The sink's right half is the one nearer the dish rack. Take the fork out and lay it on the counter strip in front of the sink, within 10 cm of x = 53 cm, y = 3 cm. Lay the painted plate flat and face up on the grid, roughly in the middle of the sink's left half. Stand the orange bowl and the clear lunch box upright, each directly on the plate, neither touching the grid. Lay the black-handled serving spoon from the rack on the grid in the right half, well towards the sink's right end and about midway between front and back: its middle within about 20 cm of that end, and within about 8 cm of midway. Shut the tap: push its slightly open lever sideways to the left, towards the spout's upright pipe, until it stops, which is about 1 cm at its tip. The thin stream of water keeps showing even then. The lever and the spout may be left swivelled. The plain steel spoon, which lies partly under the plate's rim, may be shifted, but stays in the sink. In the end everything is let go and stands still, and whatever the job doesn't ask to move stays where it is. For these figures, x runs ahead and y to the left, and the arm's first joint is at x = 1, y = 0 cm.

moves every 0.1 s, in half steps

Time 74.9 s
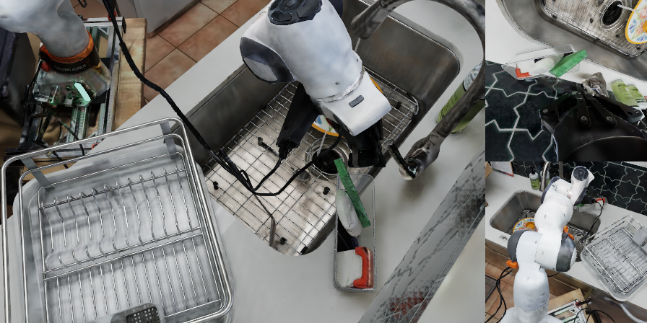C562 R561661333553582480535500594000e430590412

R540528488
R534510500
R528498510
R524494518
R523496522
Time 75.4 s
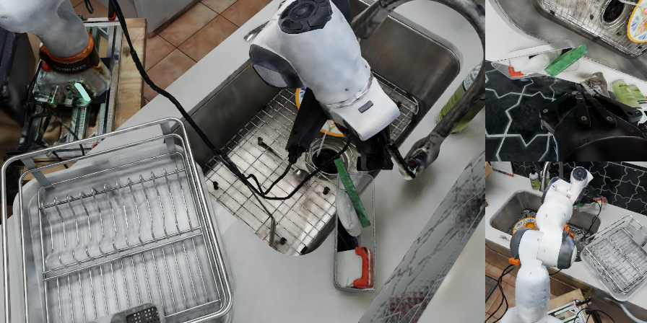C562 R565662334554582481534500594000e433593411

R520498525
R518498526
R516496525
R511498517
R508498512500506500500
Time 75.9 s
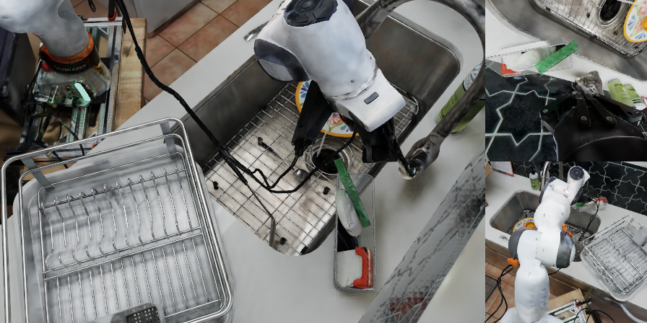C562 R567662337554582481532500595000e434593412

R504498507500506500500
R504498507500506500500
R504498507500506500500
R504498507500506500500
R504498507
R502500508
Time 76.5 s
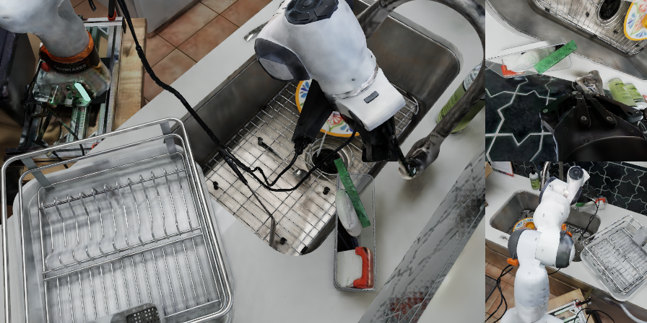C562 R567662337554582480535499594000e434593413

R502500508
R502500508
R502500508
R502500508
R502500508
R497504490
R491508476
R477476473
R464446471
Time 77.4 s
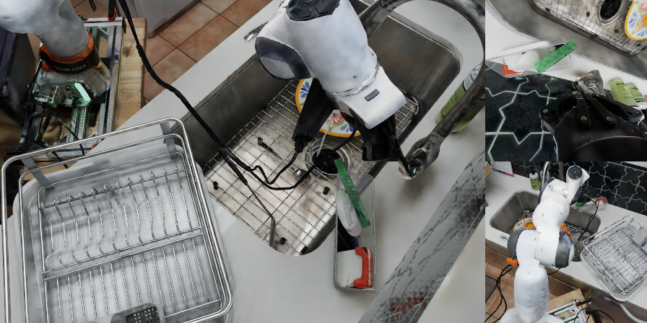C562 R567662337554582479535500594000e434593413

R449406477500500500540
R437376483502500501540
R438388487503498503540
R442414488504500505540
R456456484502500506540
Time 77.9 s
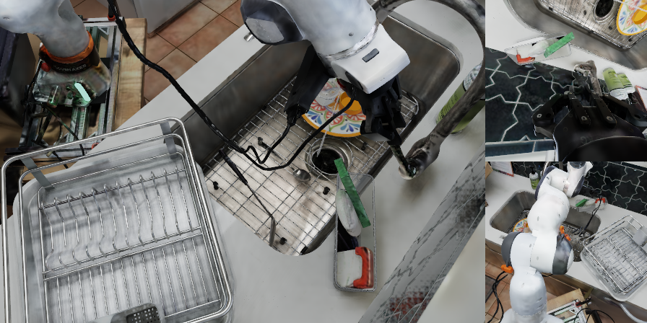C562 R562641338556580480535499594036e427586416

R467492479502500506540
R474512474502500506540
R475518472502500506538
R475514472500500506529
R477512471500500506520
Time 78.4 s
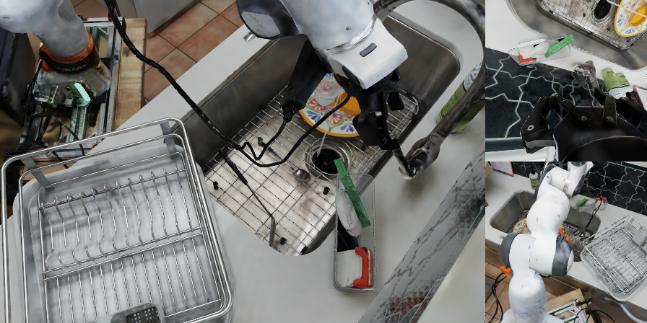C562 R561640338555581480535499594082e426585417

R480508475499500504511
R487506483
R496502493
hold
R503500503
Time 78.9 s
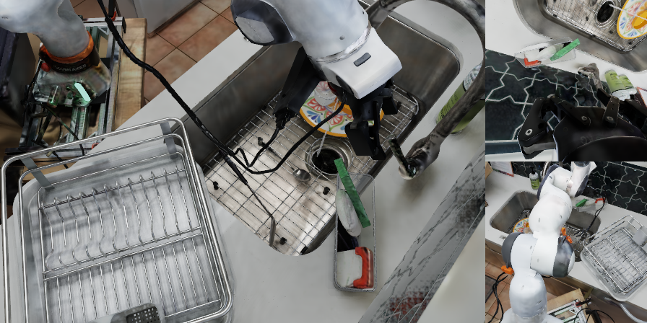C562 R558641335554582480536500593088e425585416

R505500503
R505500503
R505500503
R505500503
hold
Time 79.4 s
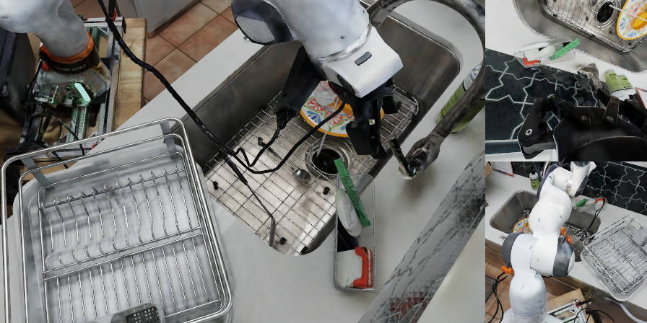C562 R558641335554582480535500594088e425585416

hold
hold
hold
hold
hold
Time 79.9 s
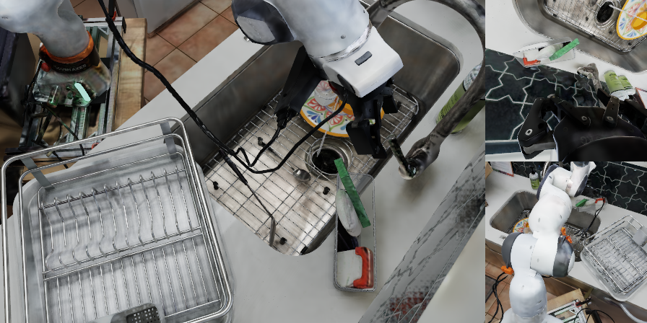C562 R558641336554582480535500594088e425585416

hold
hold
hold
hold
hold
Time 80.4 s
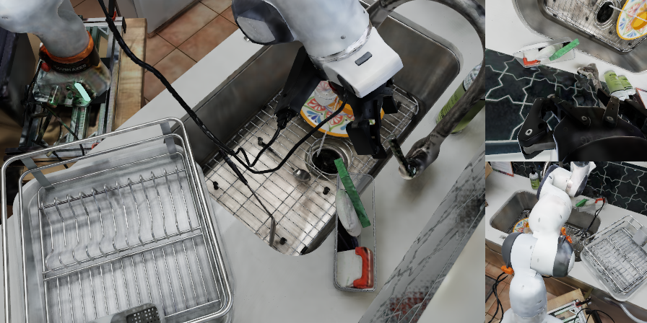C562 R558641336554582480535500594088e425585416

hold
hold
hold
hold
hold
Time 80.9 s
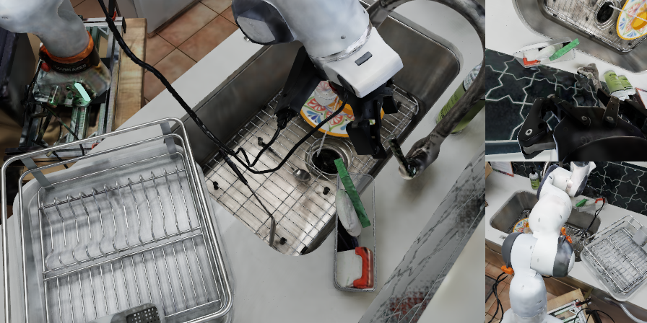C562 R558641336554582480535500594088e425585416

done
